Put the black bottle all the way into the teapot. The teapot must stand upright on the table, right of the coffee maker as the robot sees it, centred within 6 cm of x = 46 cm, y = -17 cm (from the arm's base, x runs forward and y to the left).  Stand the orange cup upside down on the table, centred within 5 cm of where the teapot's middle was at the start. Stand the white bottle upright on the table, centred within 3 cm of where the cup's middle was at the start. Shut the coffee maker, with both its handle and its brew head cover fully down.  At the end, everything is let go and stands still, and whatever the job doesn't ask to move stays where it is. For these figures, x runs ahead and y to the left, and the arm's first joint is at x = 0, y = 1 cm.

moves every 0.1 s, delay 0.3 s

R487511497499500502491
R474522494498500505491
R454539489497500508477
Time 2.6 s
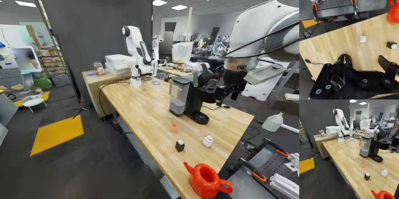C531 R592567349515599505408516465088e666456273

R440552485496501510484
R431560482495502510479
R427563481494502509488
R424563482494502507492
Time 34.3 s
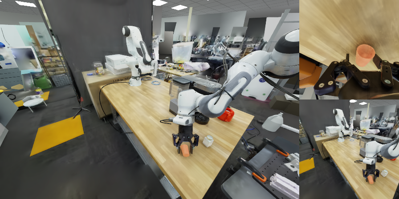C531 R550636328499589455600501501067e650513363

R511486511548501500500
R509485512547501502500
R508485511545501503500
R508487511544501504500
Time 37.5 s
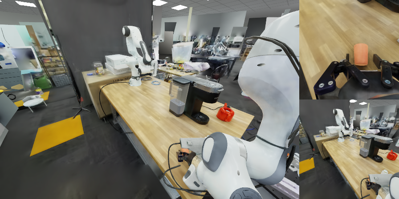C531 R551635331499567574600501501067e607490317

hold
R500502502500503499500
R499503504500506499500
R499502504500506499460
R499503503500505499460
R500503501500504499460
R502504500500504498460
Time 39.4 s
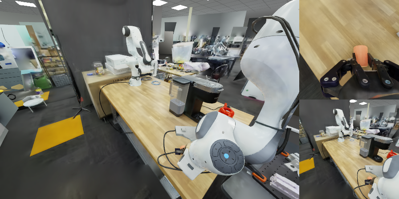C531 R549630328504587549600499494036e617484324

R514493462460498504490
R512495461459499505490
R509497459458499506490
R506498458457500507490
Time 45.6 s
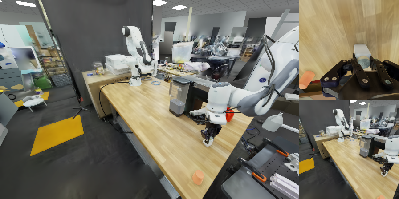C531 R590632345506599484592501538034e673488352

R444480538499498497490
R431488542498498497490
R423495541497498497490
R420501541495498498490
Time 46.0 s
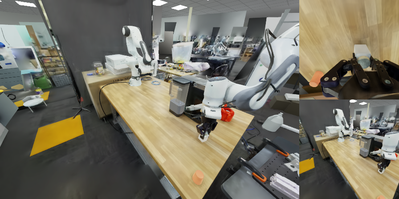C531 R581625350504599486593502537034e671488352

R426508538494498498490
R432512537494498498490
R452521526494499498490
R470529515493499498490
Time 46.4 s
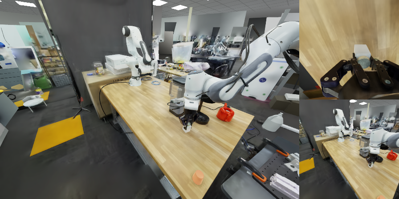C531 R559622363505599489593500537034e657495356

R487528505493499498490
R497524500494499498490
R501514499495498498490
R501505499496498499490
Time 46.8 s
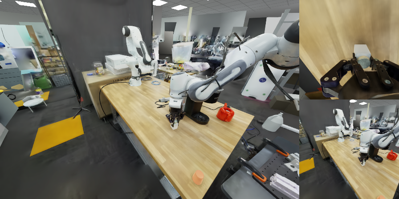C531 R544627372505599488593500537034e645505359

R501501499497498499535
R502501497497498498535
R502501497497498498535
R502501497497498498526
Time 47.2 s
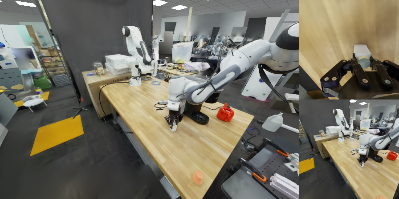C531 R543632372505599486593501537034e643510360

R502487498497498499517
R501474499497499499509
R501456501
R502441502
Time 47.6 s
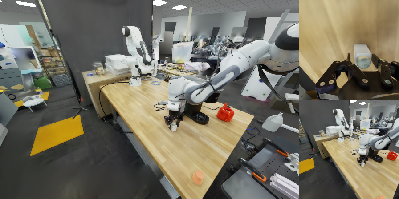C531 R543632372506599485593500538064e642510360

R505439502
R507443502
R509462500
R511479498
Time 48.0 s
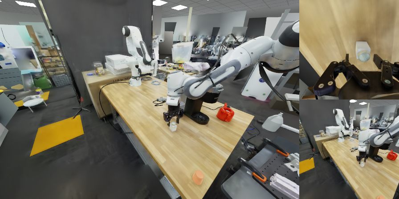C531 R541623372505598483593502538069e643507359

R511491497
R511496496
R511496496
R510496496
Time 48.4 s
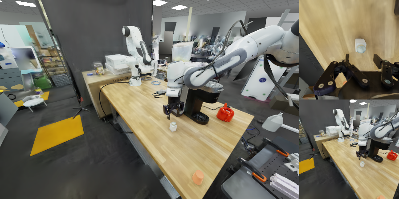C531 R540612374506599484592501538069e644501357

R509495497
R507495498
R504495499
R501496499
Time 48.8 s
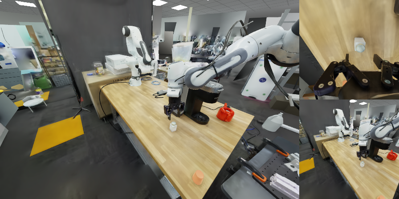C531 R542612373506598483592501538069e645501357

R499498499
hold
hold
R498502501
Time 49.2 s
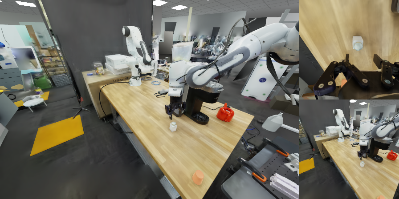C531 R543611373507598483592500538069e646499356

R498502501
R498502501
R498502501
R498502501
R498502501
R498502501
R498502501
R498502501
R498502501
R498501501
R498501501
R498501501
R498500500
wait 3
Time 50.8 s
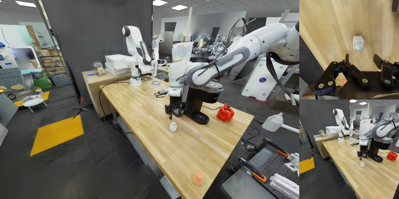C531 R543611373507598483592500538069e646499356

done
